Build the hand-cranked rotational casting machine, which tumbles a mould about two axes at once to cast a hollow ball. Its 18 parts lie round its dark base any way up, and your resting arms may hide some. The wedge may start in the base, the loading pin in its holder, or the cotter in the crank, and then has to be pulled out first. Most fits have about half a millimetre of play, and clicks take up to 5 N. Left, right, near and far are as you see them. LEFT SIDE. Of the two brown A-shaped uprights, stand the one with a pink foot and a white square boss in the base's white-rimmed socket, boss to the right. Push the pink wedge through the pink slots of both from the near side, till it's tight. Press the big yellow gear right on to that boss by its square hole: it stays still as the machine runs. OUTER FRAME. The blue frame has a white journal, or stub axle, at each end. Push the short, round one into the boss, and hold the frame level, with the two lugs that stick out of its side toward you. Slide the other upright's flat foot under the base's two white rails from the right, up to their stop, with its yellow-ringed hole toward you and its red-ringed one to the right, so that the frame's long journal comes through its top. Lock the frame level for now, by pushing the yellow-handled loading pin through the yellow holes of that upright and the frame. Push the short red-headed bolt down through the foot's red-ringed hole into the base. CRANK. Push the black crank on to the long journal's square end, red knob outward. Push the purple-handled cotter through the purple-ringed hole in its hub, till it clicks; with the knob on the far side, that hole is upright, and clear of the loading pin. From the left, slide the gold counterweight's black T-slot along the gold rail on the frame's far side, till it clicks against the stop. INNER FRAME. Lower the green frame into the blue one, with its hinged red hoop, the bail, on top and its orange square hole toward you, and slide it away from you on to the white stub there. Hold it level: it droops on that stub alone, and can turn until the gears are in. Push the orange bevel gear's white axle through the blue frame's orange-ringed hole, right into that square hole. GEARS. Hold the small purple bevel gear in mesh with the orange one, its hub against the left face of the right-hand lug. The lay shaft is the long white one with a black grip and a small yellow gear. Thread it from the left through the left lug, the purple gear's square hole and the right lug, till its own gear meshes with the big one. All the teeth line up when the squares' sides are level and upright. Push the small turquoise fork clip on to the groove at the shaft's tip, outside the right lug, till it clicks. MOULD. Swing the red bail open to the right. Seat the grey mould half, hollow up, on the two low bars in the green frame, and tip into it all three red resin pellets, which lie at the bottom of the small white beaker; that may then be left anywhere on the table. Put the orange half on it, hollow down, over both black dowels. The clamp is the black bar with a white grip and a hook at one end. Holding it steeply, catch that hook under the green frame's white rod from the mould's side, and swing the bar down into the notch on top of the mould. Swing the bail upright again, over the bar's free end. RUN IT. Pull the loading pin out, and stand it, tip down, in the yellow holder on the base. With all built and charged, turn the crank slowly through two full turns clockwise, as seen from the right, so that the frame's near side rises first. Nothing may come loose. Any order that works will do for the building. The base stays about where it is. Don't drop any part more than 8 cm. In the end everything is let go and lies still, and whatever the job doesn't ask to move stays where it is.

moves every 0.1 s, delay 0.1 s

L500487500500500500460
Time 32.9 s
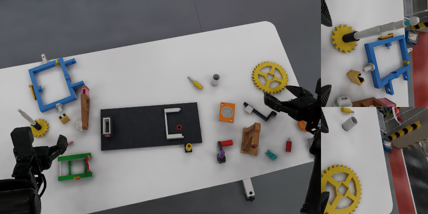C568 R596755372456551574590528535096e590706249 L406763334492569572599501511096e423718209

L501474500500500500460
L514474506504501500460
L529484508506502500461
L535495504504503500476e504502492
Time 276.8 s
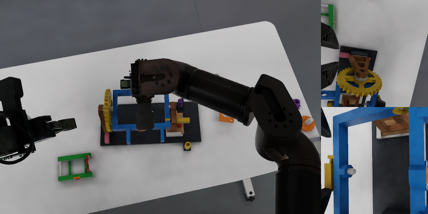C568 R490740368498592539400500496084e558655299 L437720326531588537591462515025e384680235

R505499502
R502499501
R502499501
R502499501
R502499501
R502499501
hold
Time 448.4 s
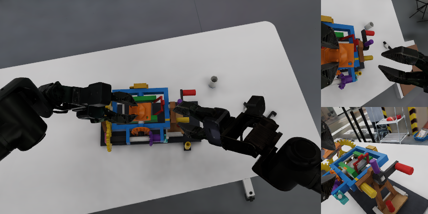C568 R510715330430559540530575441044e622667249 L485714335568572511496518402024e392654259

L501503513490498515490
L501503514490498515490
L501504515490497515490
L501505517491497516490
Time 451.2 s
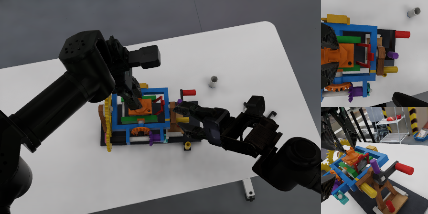C568 R510715330430559540530575441044e622667249 L486726345532594488502486401024e430648280

L499504499
L499504500
L500503501501500501490
L500502502
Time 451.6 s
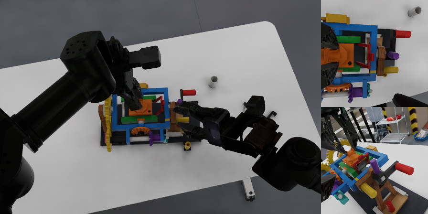C568 R510715330430559540530575441044e622667249 L486728345531594488502486401024e430649280

L500501500502500500490
L499501499504500500490e488505498
L499501498504500500490e486505497
L502501498504500499490
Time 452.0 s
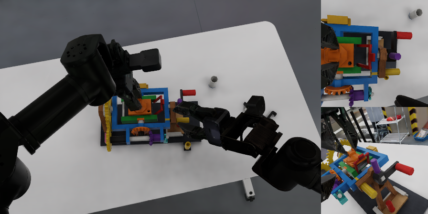C568 R510715330430559540530575441044e622667249 L486728345530595491503490401024e428649279

L501500498504500500490
L501500498503500500490
L501500499503500500490
L501500499503500500490
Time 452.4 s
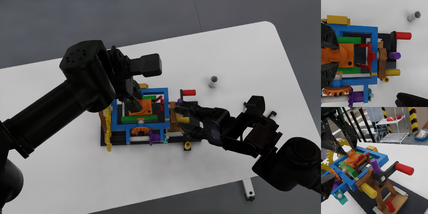C568 R510715330430559540530575441044e622667249 L486729345530595497503495400024e424650278

L501500498504500500490
L500500498504500499490
hold
hold
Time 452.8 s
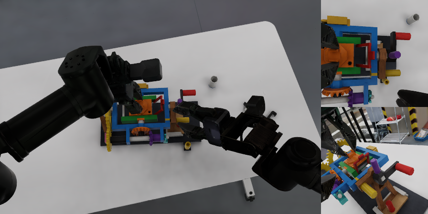C568 R510715330430559540530575441044e622667249 L486729345531595502503501400024e421650277

L501501499
L501502499
L501503499
L500503499
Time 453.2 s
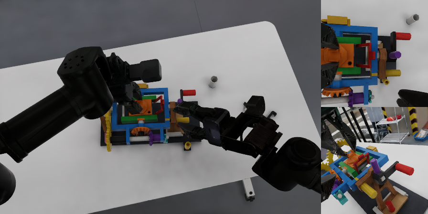C568 R510715330430559540530575441044e622667249 L486729345531595502503501400024e421651277

L500505500
L500506500
L500504500
L500502500
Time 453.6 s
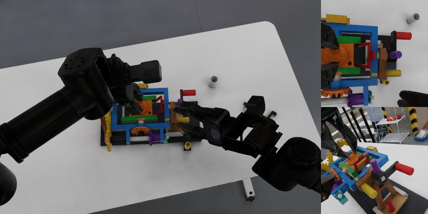C568 R510715330430559540530575441044e622667249 L487730345531595502503501400024e421651277

hold
hold
R512506503499500498484 L500501500500500501514
R525511505498500496484 L500501500500500501513
R534515508497500493488 L499499500500500500510
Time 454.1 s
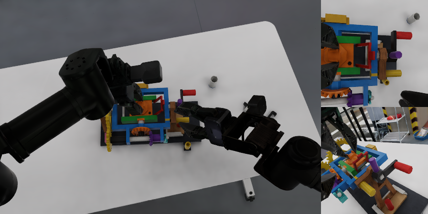C568 R513716331431561539531574441037e623666248 L487731345531595501503501400028e421651277

R535515508497499492495 L497496500
R535515509497499492500e504481502 L498494500
R522508507498500495500e502486502 L501495500
R522508506498500494500 L501495499
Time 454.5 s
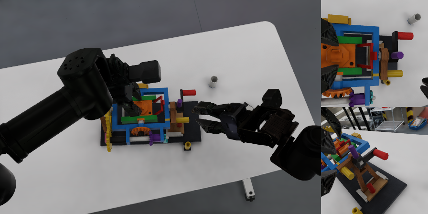C568 R526721334437569536539568438029e624659248 L486730345531595502503501400035e420651277

R528512505497499492500 L500495499
R536515509496499490500 L499493499
R522509506498499494500 L500495499
R520508506498499495500 L499493499
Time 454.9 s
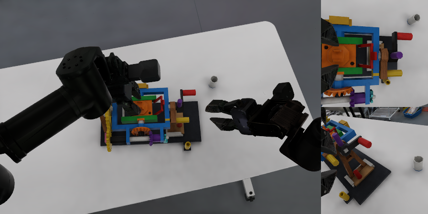C568 R536726336444577532547561436029e625658249 L485729345530595502503501400035e420650277

R527512505496498491500 L499490499
R534514509495499489500 L498488500
R519507507498500494500 L499492499
R519508507498500494500 L498489499
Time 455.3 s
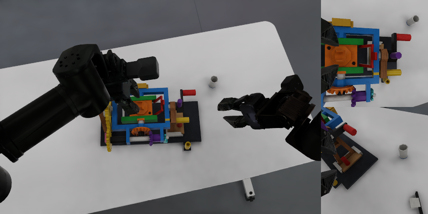C568 R547730338453584527555551434029e623660251 L484726345530595502503501400035e419648277

R528512505495498491500 L497485498
R533513508495498490500 L496481500
R533513510495498490500 L497485499
R532514509495498490500 L498489499
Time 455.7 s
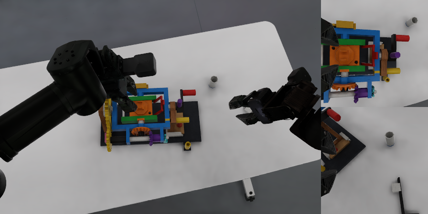C568 R559735340465591520563539433029e621663253 L483721345530595502503501400035e418646276

R532513510495499490500 L499491499
R519507506497499494500 L500494499
R518508506497499495500 L501497499
R528513505496498492500 L501499499
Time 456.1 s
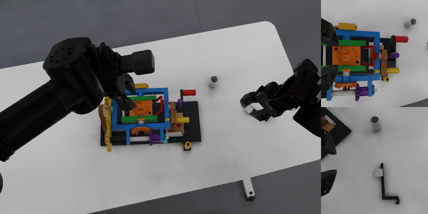C568 R569740343476596514569527433029e618667258 L482718345530595502503501400035e417645276

R533515508495499491500
R519508505497499494500 L501499499
R518508506497499495500e494497511
R527512506496498493500e491497516
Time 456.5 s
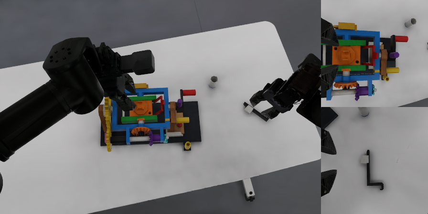C568 R580744346485599509573516433029e614669263 L482718345531595502503501400035e417645276

R535514508496499492500
R520508505497500496500
R516510503498500497500
R518513504498499496500
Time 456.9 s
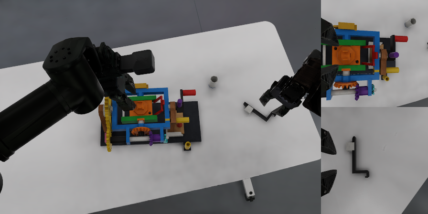C568 R590749348494600504575507434029e611668268 L482718345531595502503501400035e417644276

R519514503497499496500
R513510504498499498500e492494513
R511508503499500498500e494493510
R510504501
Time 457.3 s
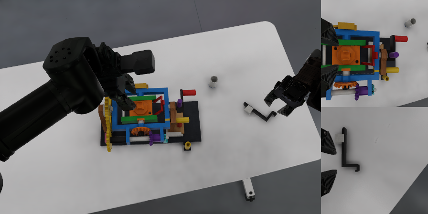C568 R596754350498600501576503435029e607668272 L482718344531595502503501400035e417644276

R504506501
R500508500
R499508499
R500508499
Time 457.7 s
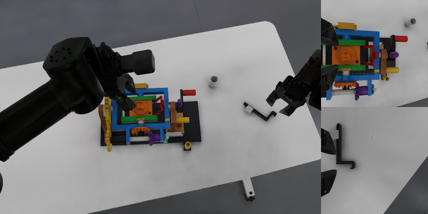C568 R598756350499600501576502434029e606668274 L482718344531595502503501400035e417644276

R500510498
R500509498
R499506498
R499504498
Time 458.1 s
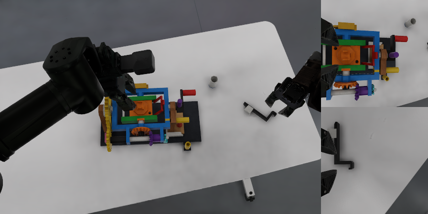C568 R598758350499600501576502434029e605669274 L482718344531595502503501400035e417644276

R500502499
R500502499
R500502499
hold
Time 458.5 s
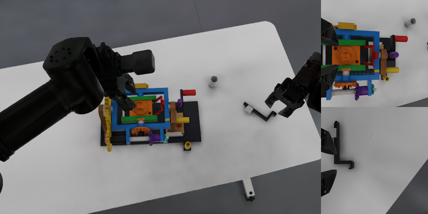C568 R598759350499600501576501435029e605669275 L482718344531595502503501400035e417644276

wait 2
R500511499
R500519499
R499521497
R499514498
R500511498
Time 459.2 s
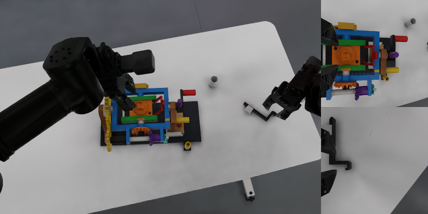C568 R598765350499600501576501435029e602671276 L482718344531595502503501400035e417644276

R501510499
R500508499
R500507500
R500507500
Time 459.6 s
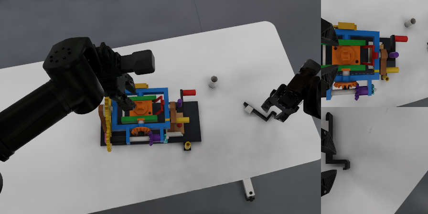C568 R598769350499600501576501435029e601672277 L482718344531595502503501400035e417644276

R500507500
R500505501
R500504501
R500504501
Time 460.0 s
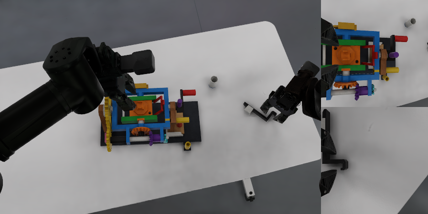C568 R598772350499600501576501435029e599673278 L482718344531595502503501400035e417644276

R500502500
hold
R500499500500500500472
R500500500500500500472
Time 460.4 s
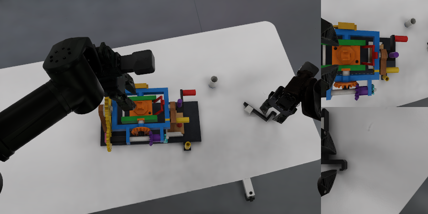C568 R598772350499600501576501435025e598673278 L482718344531595502503501400035e417644276

R501500500500500499480
R499500500500500500494
R500500500500500500494
R501500500500500500494
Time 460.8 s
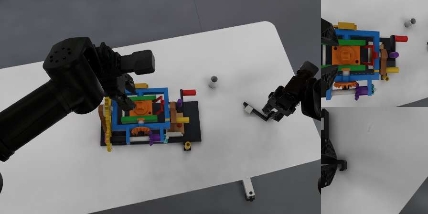C568 R598772350500600501576501435008e598673278 L482718344531595502503501400035e417644276

R501500500
hold
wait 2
R500487500 L506494497500496497491
R500473500 L512489495500493493491
